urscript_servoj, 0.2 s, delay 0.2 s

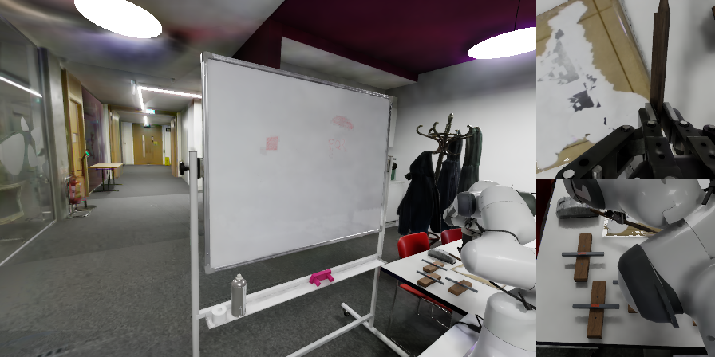R joints -59 56 -11 -68 10 124 -45, 698 302 83, 2 -1 -100, -90 43 -2, 11. Camera -859 -121 665, 49 86 -13, 87 -49 4
servoj([-1.0278, 0.9801, -0.1948, -1.1944, 0.1686, 2.1645, -0.7897])
rq_move(222)

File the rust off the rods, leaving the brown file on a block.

servoj([-0.8799, 0.9703, -0.2803, -1.2185, 0.2709, 2.1400, -0.1347])
rq_move(255)
